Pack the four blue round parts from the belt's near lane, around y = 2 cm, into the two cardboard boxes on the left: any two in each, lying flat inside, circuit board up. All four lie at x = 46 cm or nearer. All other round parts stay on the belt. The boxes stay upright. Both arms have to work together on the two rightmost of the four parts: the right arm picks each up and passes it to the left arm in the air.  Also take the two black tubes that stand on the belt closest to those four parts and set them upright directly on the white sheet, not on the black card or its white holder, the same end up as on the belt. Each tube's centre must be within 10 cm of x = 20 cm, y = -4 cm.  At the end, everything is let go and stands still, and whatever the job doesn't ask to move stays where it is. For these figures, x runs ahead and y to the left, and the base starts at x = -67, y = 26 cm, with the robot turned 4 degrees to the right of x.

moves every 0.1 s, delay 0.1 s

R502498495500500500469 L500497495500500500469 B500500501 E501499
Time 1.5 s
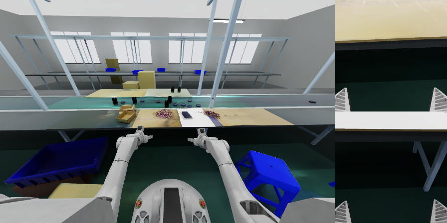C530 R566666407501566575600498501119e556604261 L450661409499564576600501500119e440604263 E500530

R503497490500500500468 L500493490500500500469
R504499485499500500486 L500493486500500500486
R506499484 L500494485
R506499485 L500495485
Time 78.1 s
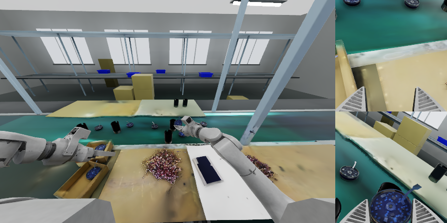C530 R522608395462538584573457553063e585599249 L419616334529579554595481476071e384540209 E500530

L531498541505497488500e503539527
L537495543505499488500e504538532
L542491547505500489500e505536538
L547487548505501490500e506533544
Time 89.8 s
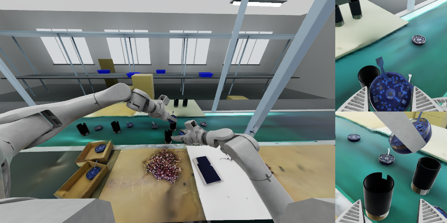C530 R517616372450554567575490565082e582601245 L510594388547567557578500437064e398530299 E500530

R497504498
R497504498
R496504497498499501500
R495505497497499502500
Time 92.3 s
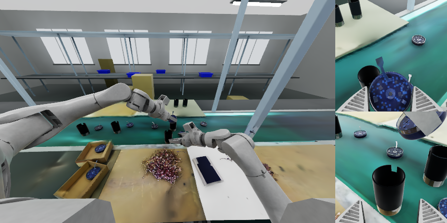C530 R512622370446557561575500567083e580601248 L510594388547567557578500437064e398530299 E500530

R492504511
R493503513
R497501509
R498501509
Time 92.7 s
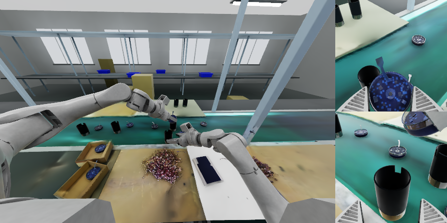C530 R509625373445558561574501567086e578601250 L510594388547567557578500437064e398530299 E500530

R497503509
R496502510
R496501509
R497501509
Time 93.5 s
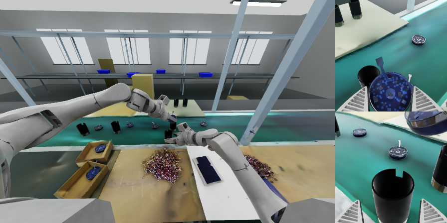C530 R505628377445557561574501567086e575601252 L510594388547567557578500437064e398530299 E500530

R499500507
R499500506e503499505
R499500506e504499505
R499500505
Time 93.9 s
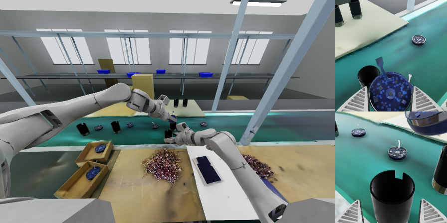C530 R504628378445557561575500567086e575601253 L510594388547567557578500437064e398530299 E500530

R498500505
R497500505
R497500505
R498500505
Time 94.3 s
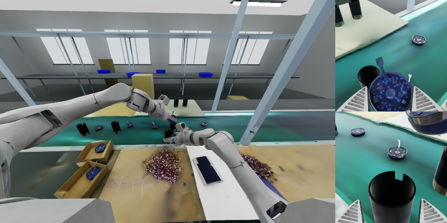C530 R503629379445558561575500567086e575601255 L510594388547567557578500437064e398530299 E500530

R498500505
R498500505
R499499505
R501499504
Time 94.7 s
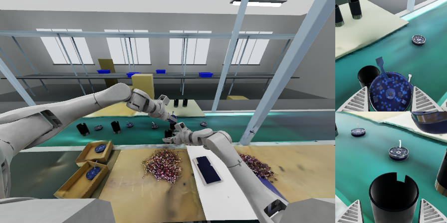C530 R501630380445557561574501567086e574601256 L510594388547567557578500437064e398530299 E500530

R502498503
R502498503
R502499503
R502499502
R501499501
hold
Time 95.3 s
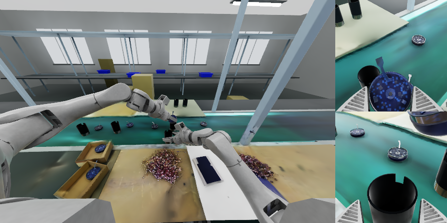C530 R501630381445557561575500567086e574601256 L510594388547567557578500437064e398530299 E500530

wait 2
L500483500
L500466500
L499455503
L499455503
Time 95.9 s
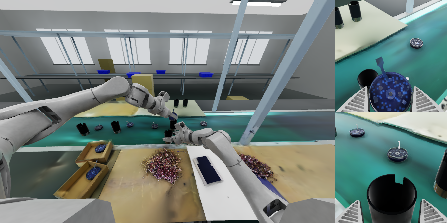C530 R502630381446557561575500567086e574601256 L510586387547568557578499437064e398527299 E500530

L499471503
L498488504
L498498502
hold
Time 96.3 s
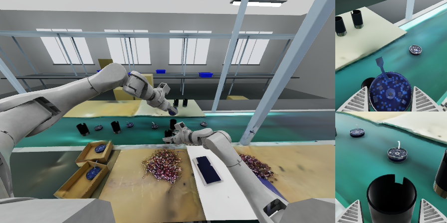C530 R502630381446557561575500567086e574601256 L510577388547567557578499437064e399522300 E500530

hold
hold
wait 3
L501500499e500502499
L506499498500501498490e500505499
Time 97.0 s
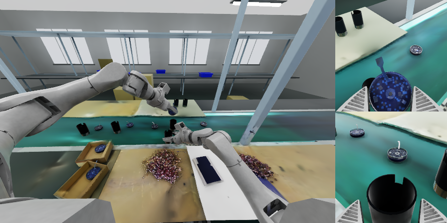C530 R502630381446557561575500567086e574601256 L510577388547567558578500437064e399522300 E500530

L512500494500503496490e499509499
L518500491500504495490e499514499
L522498489500505493490e500519499
L526497486500506491490e500524497
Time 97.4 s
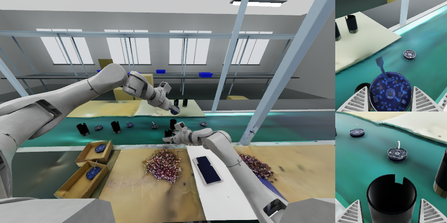C530 R502630381446557561575500567086e574601256 L515574386553564556575496434064e399526300 E500530

L527498483499506490490e500529496
L527497482499506489490e500532494
L525495481500507488490e500536491
L521493481500506488490e500539487
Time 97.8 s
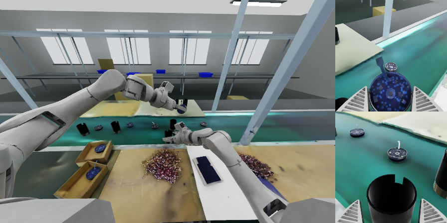C530 R502630381446557561575500567086e574601256 L525569381566554552568487428064e398536297 E500530

L516494481500505487490e500541483
L509493482500505486490e499543477
L500494485500503486490e499545472
L491498487500501487490e499544467
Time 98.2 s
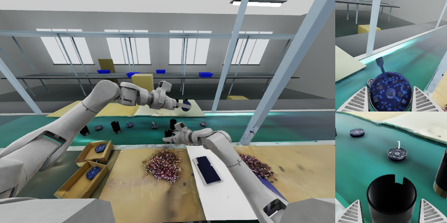C530 R502630381446557561575500567086e574601256 L530562377577540549560478423064e398550291 E500530

L482502488499500488490e499543461
L472507491499498489490e499541455
L462514492499495491490e500538448
L453522491498494493490e500534441
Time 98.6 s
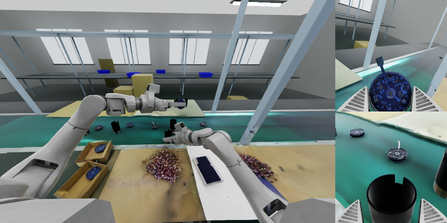C530 R502630381446557561575500567086e574601256 L521557375583524551556471423064e397566276 E500530

L445530489498493496490e500528437
L438538486497491498490e501522432
L433545480496491500490e502515427
L429552474494490503490e503506426
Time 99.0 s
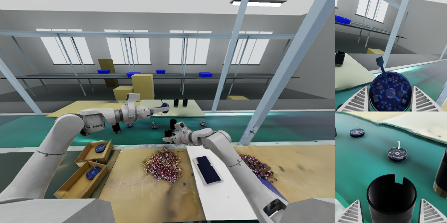C530 R502630381446557561575500567086e574601256 L493566372576518562564467431064e397577248 E500530

L425556467493490506490e504498425
L424558459491490508490e505490426
L425557451490491510490e506482428
L426556443489492512490e507475431
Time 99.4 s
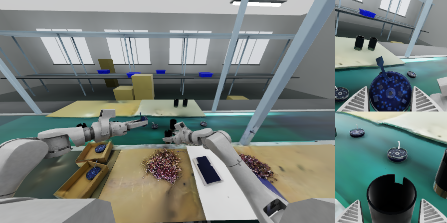C530 R502630381446557561575500566086e574601256 L460584360564530571577470444064e398576220 E500530

L428552437487492513490e508468435
L432547433486493514490e509463441
L436541430485495514490e510459447
L441533428485495514490e510456453
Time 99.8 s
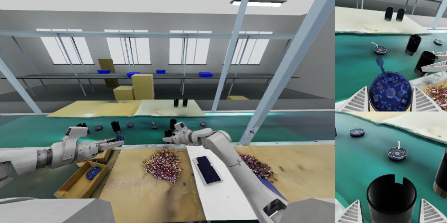C530 R502630381446557561575500566086e574601256 L433600340549549572587477456063e401566197 E500530

L445526428485496514490e511454458
L451520431485497514490e511455466
L456513435485498513490e510457472
L463508441486499511490e509460478
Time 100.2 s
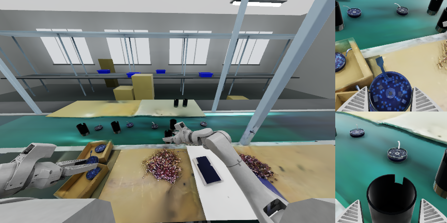C530 R502630381446557561575500566086e574601256 L406609310530573562593490466063e405547180 E500530

L468504448488499510490e509463483
L474501456490499509490e508468486
L480499465491500507490e506474491
L487499475493500505490e503481495
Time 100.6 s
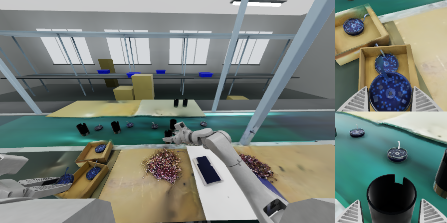C530 R502630381446557561575500567086e574601256 L393609292518584550595498469063e409534173 E500530

L493500484496500503490e502489497
L498501492e502495498
L499500497
L500500500
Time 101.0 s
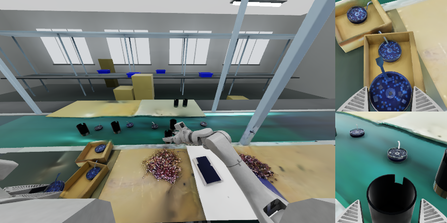C530 R502630381446557561575500566086e574601256 L390609286515587546595500470063e410530172 E500530

hold
hold
R500500500500500500460 L502504504
R500500500500500500460 L503508508
R500500500500500500460 L503510511
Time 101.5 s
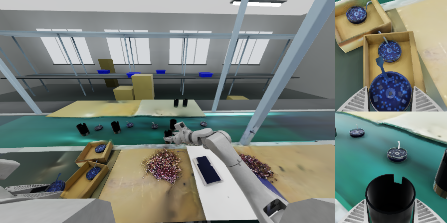C530 R502630381446557561575500566067e574601256 L391610287515587546595500469063e409530172 E500530

R500500500500500500460 L502506508e491495506
R500500500500500500460 L501506509e491494506
R500500500500500500460 L502509509
L505510510
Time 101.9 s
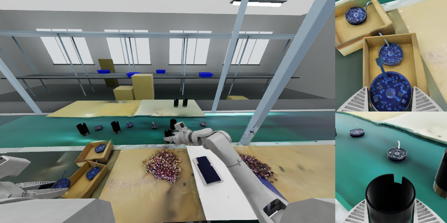C530 R502630381446557561575500566066e574601256 L391613291515587546595501469063e406530174 E500530

L504506508
R500494500 L503506508500501500490
R500488500 L503509509
R501484501 L502510510
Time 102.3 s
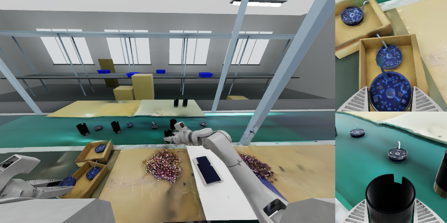C530 R501629381446557561575500567066e574601256 L393617294515588546595500468063e403531177 E500530

R501486502 L501507508
R504487500 L500505505
R508487498501500502490 L499506503e495495504
R511488497e514499496 L499506503e495494503
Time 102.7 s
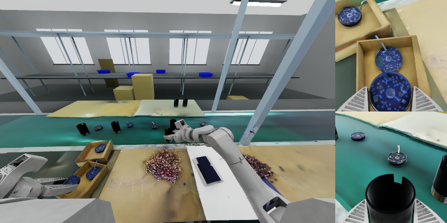C530 R503624381446557562575500566066e574600257 L393619296515587546595500468063e401533179 E500530

R510491495501500502490e514499495 L502507502
R513489497 L503507502
R511489496502500502490 L502506503
R510490495 L501506504
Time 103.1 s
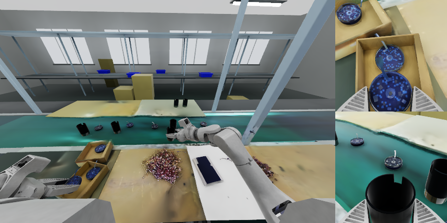C530 R507620380445554563575500566066e578600256 L393622297515588546595500468063e400532180 E500530

R507494496 L500504504
R508493496501500501490 L500504503
R510493494501500502490 L500505502
R511492494502499502490 L499506502e498496502
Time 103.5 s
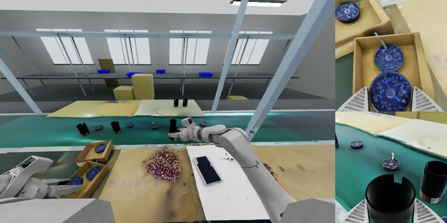C530 R511617378444553564575500566066e581600253 L394624298515588545595500468063e399533181 E500530

R511492494 L499506502e497496502
R511492494502500502490 L502507499
R510491494 L502507500
R510492493501499502490e513497490 L500507500
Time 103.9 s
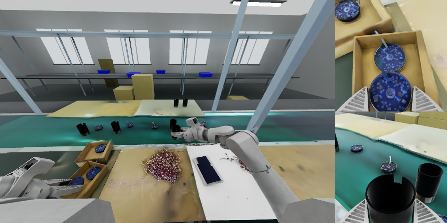C530 R515613376443550565575500566066e584599249 L394626298515588546595500468063e399532181 E500530

R509493495e514496492 L499505500
R510494496502500501490 L499505500
R509493497 L499505500
R507494496501500502490 L499505500
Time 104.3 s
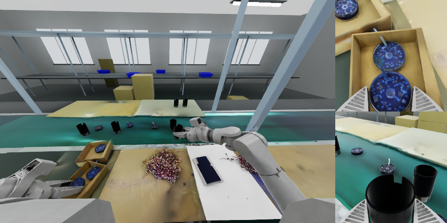C530 R519611375442547566575500566066e588599246 L394628298515587546595500468063e399533181 E500530

R506494496 L500504500
R505495496 L500504500
R505495497501499501490 L499504500
R505495497 L499503500
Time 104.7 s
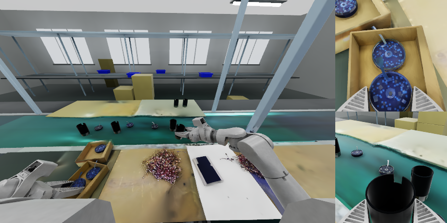C530 R522609373441546566575500566066e589598244 L394630298516588546595500468063e399533181 E500530

R504496497501500501490 L499503500
R503495498 L499503500
R503495498 L499503500
R503495498501500501490 L499503501
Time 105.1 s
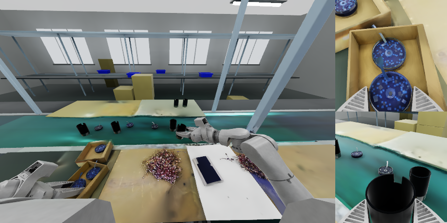C530 R524608373441545567575500566066e590598242 L394631298515588546595500468063e399533182 E500530

R503497498 L499503501
R503496498 L499502501
R504495498501499501490 L500502501
R503496498 L500502501
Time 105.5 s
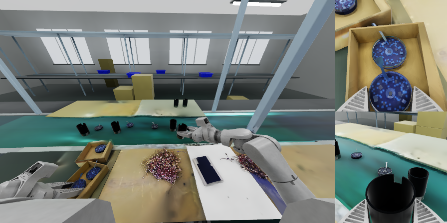C530 R525607372441544567575500566066e591598241 L394632298515588546595500468063e398533182 E500530

R503497498 L500502501
R504497498500500501490 L499502501
R504496498 L499502501
R502496498 L499502501
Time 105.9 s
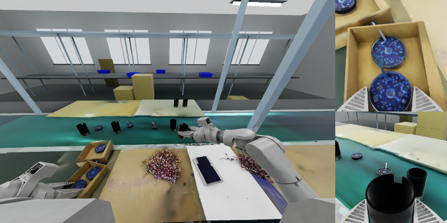C530 R527606371440543567575500566066e592597240 L394633298515588546595500468063e398533182 E500530

R501497499
R500498499
R500498500
R500498500
R500498500
hold
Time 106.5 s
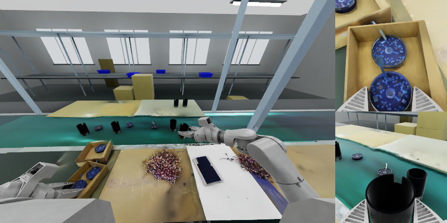C530 R527605371440543567575500567066e592597239 L394633298515588546595500468063e398534182 E500530

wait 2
R509503497e502499494
R532514490497500497490e510495486
R557527479493501493490e520490480
R569531471491501492490e525486476
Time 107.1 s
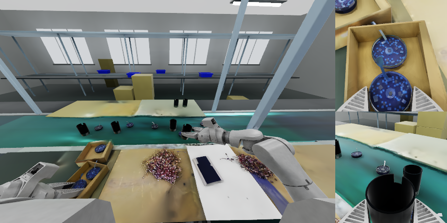C530 R535607369441545566574500567066e595596236 L394633298515588546595500468063e398534182 E500530

R563529468490500492490e523485477
R542520475493500494490e516489484
R518511487496500497490e507495491
R505507495
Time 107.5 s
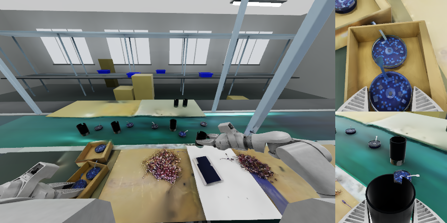C530 R555614359445556562574500567066e602591230 L394633298515588546595500468063e398534182 E500530

R504504500
R504504500
R503503500
R502502500
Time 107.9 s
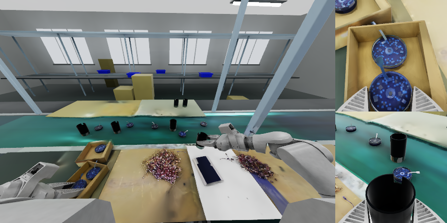C530 R556615358445557561574500567066e603591229 L394633298515588546595500468063e398534182 E500530

hold
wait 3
R500504500
R499508500
R498509500
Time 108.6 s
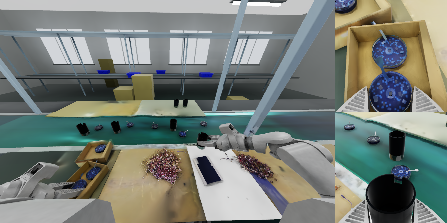C530 R557617358446558561575500566066e603591229 L394633298515588546595500468063e398534182 E500530

R498508501
R498507501
R498506501
R499505500
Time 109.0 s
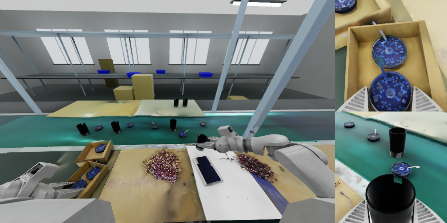C530 R557620358446558561575500567066e602591228 L394633298515588546595500468063e398534182 E500530

R499504500
R498504501
R498505501
R498504501
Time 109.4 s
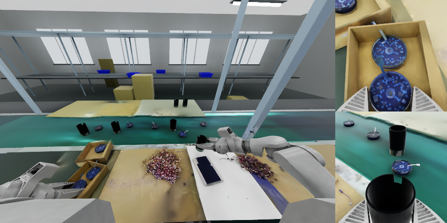C530 R557622358446558561575500567066e601591227 L394633298515588546595500468063e398534182 E500530

R498502500
R498502500
R499504501
R499505501
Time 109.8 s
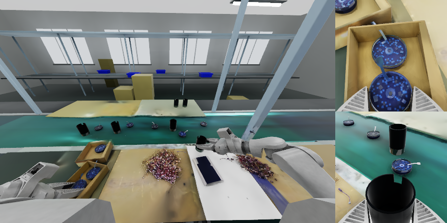C530 R557623359446558561575500567066e601591227 L394633298515588546595500468063e398534182 E500530

R498504501
R498504500
R498504500
R498503500
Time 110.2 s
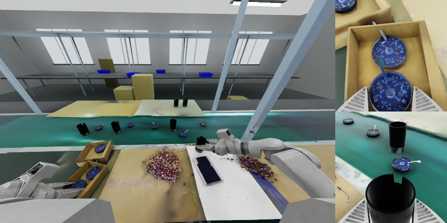C530 R557625359446558561575500567066e601592226 L394633298515588546595500468063e398534182 E500530

R498501501
hold
hold
hold
L500500500500500500514
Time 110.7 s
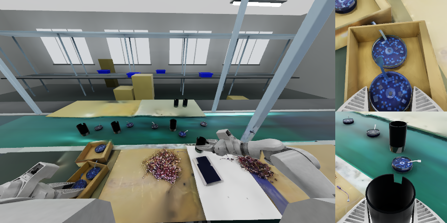C530 R557626359445558561575500567066e600592226 L394633298515588546595500468063e398534182 E500530

L500500500500500500510
L500500500500500500509
hold
hold
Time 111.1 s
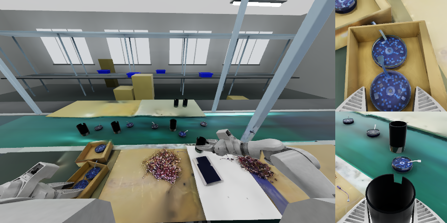C530 R557626359445558561575500567066e600592226 L394633298515588546595500468071e398534182 E500530

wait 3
L500490500
L500480500
L503468499
L503460498
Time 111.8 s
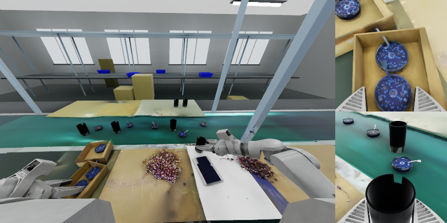C530 R557626359445558561575500567066e600592226 L393627299515587547595501468071e399533181 E500530

L514464505503502497500
L525470512507503496500
L532470520511503495500
L536470525514504495500
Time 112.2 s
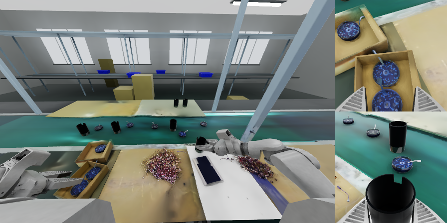C530 R557626359445558561575500567066e600592226 L397615301518585550594500466071e400532179 E500530

L523481516509503497500e510508493
L510493505503501498500e503500498
hold
hold
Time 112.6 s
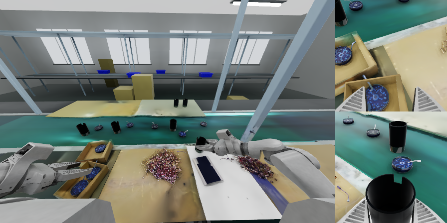C530 R557626359445558561575500567066e600592226 L406607307523577559593500463071e404536177 E500530

hold
L501500500e499500500
L502501504501499498500e499505502
L504503510502498496500e499512504
L508505517503497493500e498520507
L510506523504496491500e498526510
